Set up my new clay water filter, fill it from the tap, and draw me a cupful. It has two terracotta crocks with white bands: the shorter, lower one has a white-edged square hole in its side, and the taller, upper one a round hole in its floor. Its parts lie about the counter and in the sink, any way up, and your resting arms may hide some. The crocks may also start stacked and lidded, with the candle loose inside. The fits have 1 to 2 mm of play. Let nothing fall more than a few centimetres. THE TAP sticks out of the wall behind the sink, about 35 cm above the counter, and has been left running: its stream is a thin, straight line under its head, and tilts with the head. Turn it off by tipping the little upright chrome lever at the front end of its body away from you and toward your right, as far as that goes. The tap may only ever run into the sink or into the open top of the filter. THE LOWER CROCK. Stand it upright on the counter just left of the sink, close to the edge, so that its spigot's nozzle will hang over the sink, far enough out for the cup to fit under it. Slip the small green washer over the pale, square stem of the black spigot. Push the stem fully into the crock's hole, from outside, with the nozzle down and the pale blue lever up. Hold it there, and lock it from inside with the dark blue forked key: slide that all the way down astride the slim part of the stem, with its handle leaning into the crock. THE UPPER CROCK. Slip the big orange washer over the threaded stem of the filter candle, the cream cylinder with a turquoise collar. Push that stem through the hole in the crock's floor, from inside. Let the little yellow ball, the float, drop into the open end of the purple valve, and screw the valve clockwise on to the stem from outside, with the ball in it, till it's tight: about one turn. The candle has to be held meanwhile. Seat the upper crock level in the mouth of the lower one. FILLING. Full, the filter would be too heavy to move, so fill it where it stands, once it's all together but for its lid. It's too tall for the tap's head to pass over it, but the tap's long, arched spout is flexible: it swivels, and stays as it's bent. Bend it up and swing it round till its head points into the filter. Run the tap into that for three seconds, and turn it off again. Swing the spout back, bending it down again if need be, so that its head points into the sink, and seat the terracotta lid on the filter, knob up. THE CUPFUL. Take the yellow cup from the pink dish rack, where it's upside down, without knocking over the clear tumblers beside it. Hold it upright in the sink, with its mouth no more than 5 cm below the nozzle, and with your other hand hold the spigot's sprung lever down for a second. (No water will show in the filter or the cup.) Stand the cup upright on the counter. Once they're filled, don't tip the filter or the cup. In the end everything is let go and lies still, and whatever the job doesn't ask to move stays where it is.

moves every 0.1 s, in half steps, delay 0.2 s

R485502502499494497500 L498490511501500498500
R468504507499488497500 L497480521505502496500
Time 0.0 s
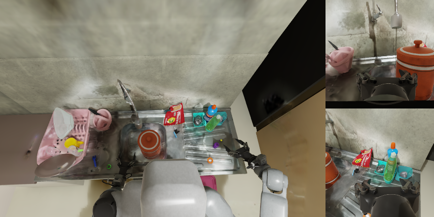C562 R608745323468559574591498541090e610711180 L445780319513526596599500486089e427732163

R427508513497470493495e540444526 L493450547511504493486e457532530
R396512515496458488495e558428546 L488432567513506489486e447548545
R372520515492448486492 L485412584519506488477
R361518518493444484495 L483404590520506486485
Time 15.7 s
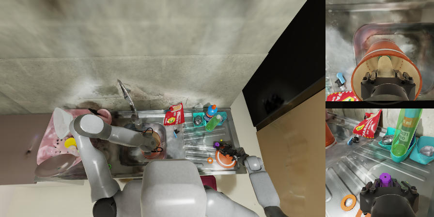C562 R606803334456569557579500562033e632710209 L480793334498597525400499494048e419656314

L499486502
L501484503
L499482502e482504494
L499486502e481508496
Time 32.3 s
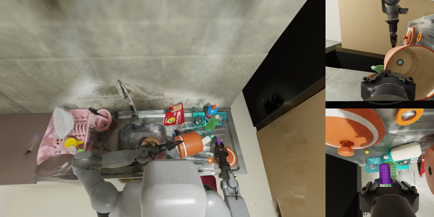C562 R605784334503524597400495505033e600727178 L542767332595503530503598482004e388739287

R444546457494504499490e484490488
R456532472
R482512487
R495508492
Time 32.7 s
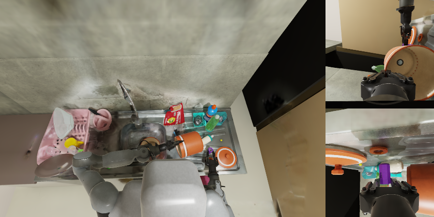C562 R592793323509526596400498509033e591726172 L542766332595502530504598482004e388739287

R503504495
R502504497
R502504497
R502504497
R502502497
hold
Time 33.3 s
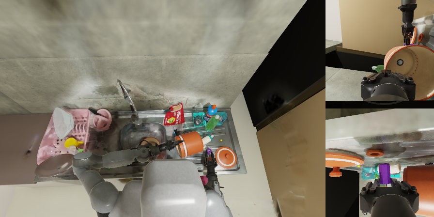C562 R591794322509526596400498509033e591726171 L542766332595502530504598482004e388739287

hold
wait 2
R500504500 L499504502
R498510499 L499506502
R498520499504498500490 L498516499
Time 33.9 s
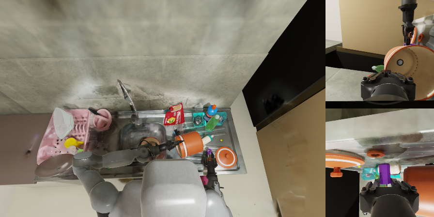C562 R591794322509526596400498510033e590726171 L542766332595502530504598482004e388739287

R498526499506498501490e511516513 L499526497
R501526498e513512513 L499534495498502499497
R497516501 L499534495
R498506503 L498528496
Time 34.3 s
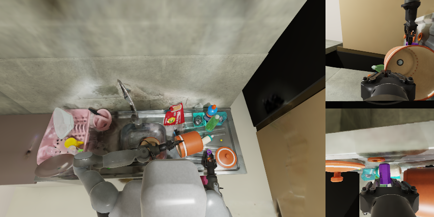C562 R591798321508524597400498509033e591728172 L542768332595501530505598483004e388740287

R499504502 L499520495
R500504500 L500512496
R498504499 L500508496
R498504499 L500506496
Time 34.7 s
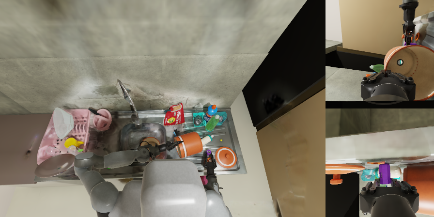C562 R591799321508523597400498509033e592728173 L542771332595500530505598483004e389741286

R498504499 L500508496
R498504499 L500508496
R498504499 L500506496
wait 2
R500504500502500501525 L499502497500500500539
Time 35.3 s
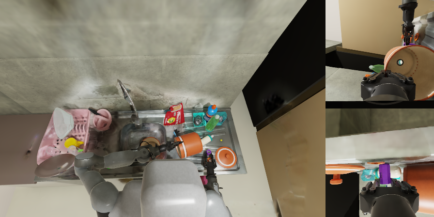C562 R591799321508523597400498509033e592729173 L542772332595501530505598482004e389741286

R500504500502500501525 L499502497500500500539
R501498503502500501519 L500504500500500500531
R501492503502500501505 L499504502500500500512
R501492503 L499504502
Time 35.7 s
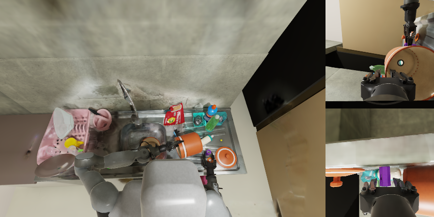C562 R591801321508524597400497509054e592729173 L542772331595500530505598483036e389741286

R502496501
hold
hold
hold
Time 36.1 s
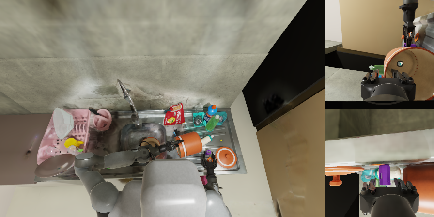C562 R591800321508523597400497509056e592729173 L542772331595500530505598482042e389741286

hold
R499498490 L490500497
R499496483 L481500493
R496492463499500502500 L459502487
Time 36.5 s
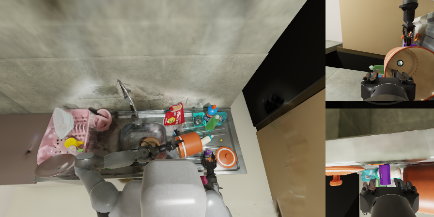C562 R591799321508523597400497509056e592728173 L542772332595500530505598483042e389741286

R497486447498502503500 L444500481
R512486449493508524500 L430500477
R522482459490512541500 L427496470502500501500
R526478476489512545496e508438486 L413488451515496509500
